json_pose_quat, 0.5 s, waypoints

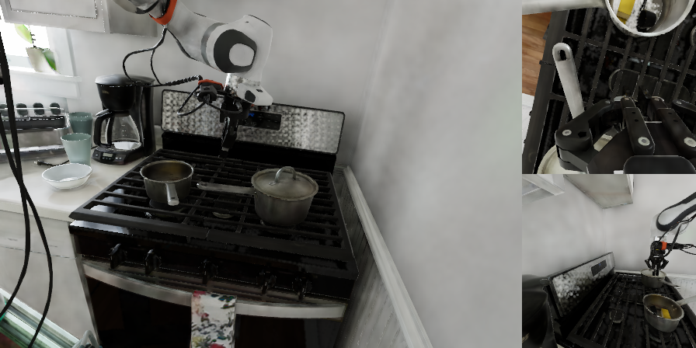R 539 -223 197, -6 21 -98, 84 54 7, 16. Camera -107 -603 480, 85 34 -41, 41 -91 10
{"arm": {"position": [0.539, -0.223, 0.197], "rotation": [0.074, -0.473, -0.875, -0.078], "gripper": 0.016}}

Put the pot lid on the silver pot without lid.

{"arm": {"position": [0.584, -0.403, 0.243], "rotation": [0.001, -0.323, -0.947, 0.002]}}
